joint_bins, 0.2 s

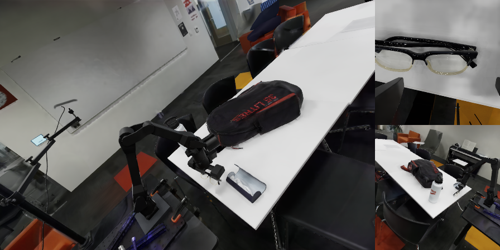R joints -18 116 60 -37 -7 -24, 298 -77 59, -2 13 -99, 10 -99 -13, 86. Camera 69 -692 690, 36 82 -45, 67 -56 -48

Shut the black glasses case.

128 127 128 128 129 130 254
